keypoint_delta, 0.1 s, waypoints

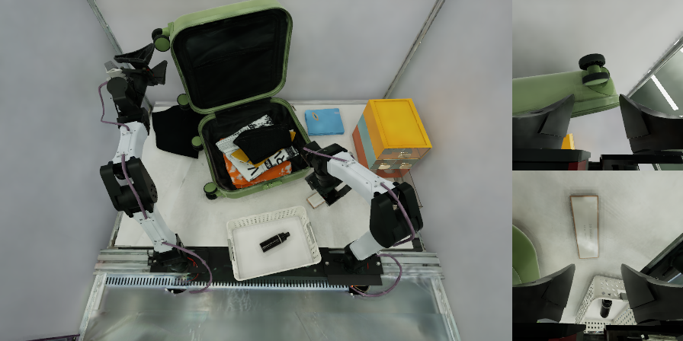R 219 870 388, 32 94 9, 55 -11 -83, 79. L -339 522 732, 19 -29 94, -8 -96 -28, 78. Camera 956, -3 87 49, 100 3 0

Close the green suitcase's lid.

R495509505502488528502506517 L499499499503497499502505502
